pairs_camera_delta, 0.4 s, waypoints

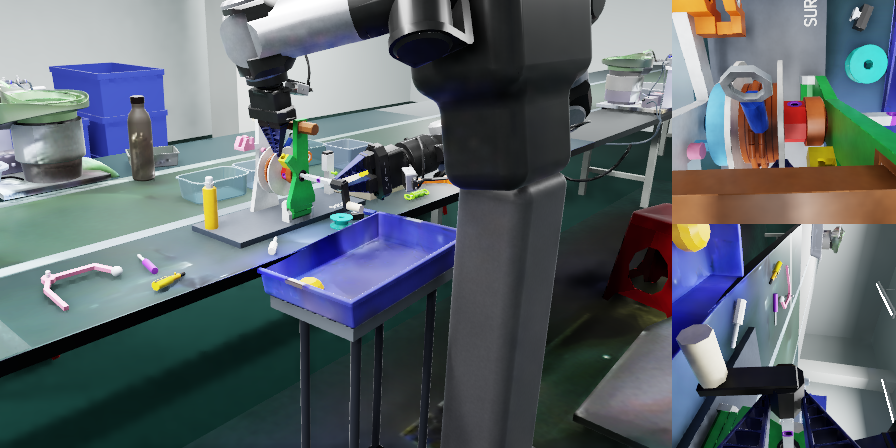R 9 -86 1327, -83 37 -42, -14 -87 -47, 24. L -128 -159 1388, 14 87 48, 75 22 -62, 4. Camera 473, 1 -94 -33

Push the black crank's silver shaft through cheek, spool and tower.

R: position x=-7 y=-2 z=+5 grip=-24 | L: position x=+0 y=+0 z=+0 rotation rx=+0.0 ry=-0.1 rz=+0.0 grip=-4
